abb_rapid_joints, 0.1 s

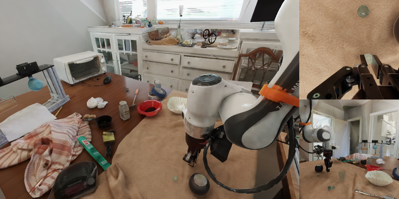R joints 21 18 -2 -143 -3 159 29, 437 151 32, -1 -3 -100, 13 99 -3, 17. Camera 387 525 529, 45 -72 -52, -86 -52 -3
MoveAbsJ [21.2,17.6,-2.3,-143.1,-2.8,159.1,29.0], vmax, fine, tool0;
g_MoveTo 16.5;

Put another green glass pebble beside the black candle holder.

MoveAbsJ [20.2,20.1,-0.7,-141.8,-0.6,161.2,27.9], vmax, fine, tool0;
g_MoveTo 0.5;
